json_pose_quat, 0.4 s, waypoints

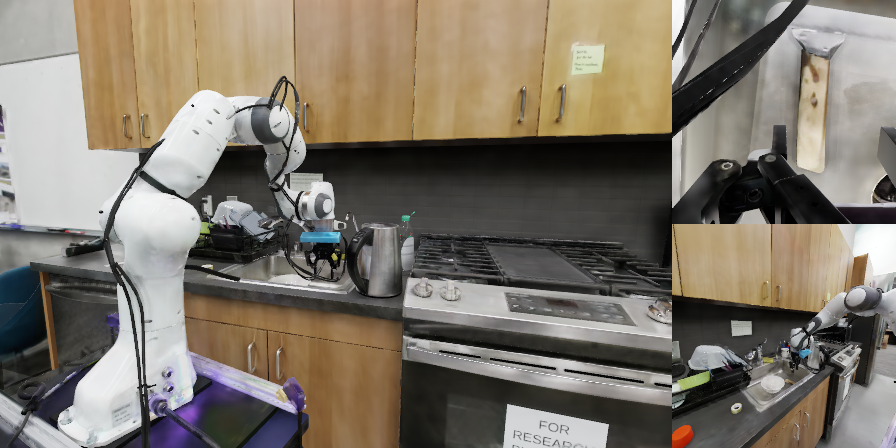R 650 -14 137, 1 -3 -100, -29 96 -3, 59. Camera -374 -591 501, 88 45 -14, 46 -89 0
{"arm": {"position": [0.650, -0.014, 0.137], "rotation": [0.001, -0.148, 0.989, -0.015], "gripper": 0.059}}

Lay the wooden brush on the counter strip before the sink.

{"arm": {"position": [0.668, -0.011, 0.016], "rotation": [-0.001, -0.157, 0.988, 0.003], "gripper": 0.060}}
